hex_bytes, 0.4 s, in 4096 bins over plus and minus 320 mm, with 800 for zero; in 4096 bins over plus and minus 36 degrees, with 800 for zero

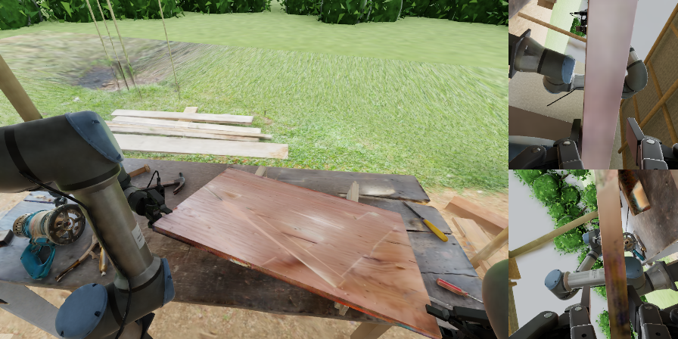R 390 595 183, -88 0 48, -19 92 -34, 33. L -275 606 465, 82 -12 -55, 11 -92 38, 42. Camera 844, 0 65 76, 100 0 0

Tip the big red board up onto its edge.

7FC77F8087F58138819F27FE8838027EE81D76188C
